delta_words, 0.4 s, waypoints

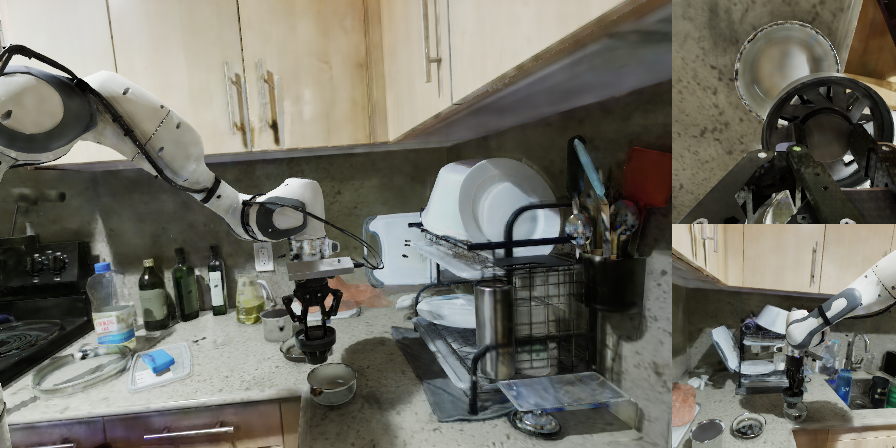R -72 329 768, 0 100 -3, -97 -1 -24, 38. Camera 467, -1 11 99, 100 7 0

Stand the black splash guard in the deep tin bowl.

R right 19 down 11 near 12 tipaway 2 close 38
